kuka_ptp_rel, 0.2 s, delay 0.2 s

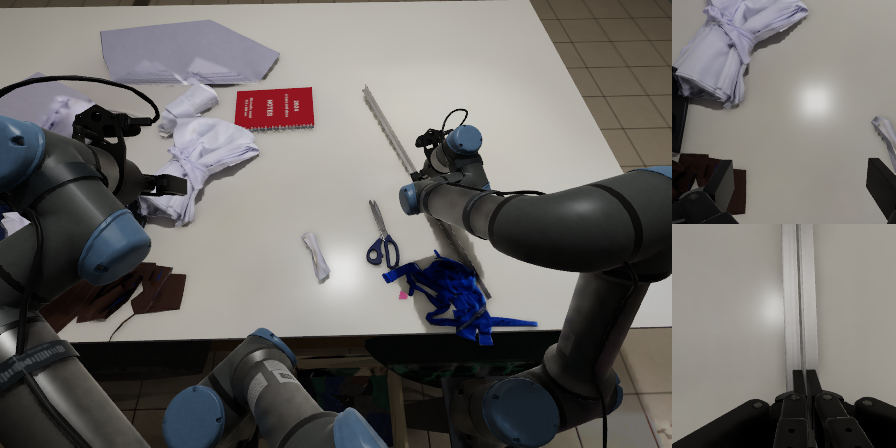R joints -75 -119 -108 -24 91 -4, 669 -254 38, 32 10 -94, 32 -95 1, 4. L joints -45 -54 -110 -85 70 41, 376 364 415, 47 -2 -88, -1 -100 1, 88. Camera -4 41 949, 49 -1 -87, -3 -100 0

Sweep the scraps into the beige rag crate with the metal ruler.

R: PTP_REL {A1 0.60, A2 -0.05, A3 0.08, A4 -0.02, A5 -0.20, A6 0.56}
R: GRIP(0.0)
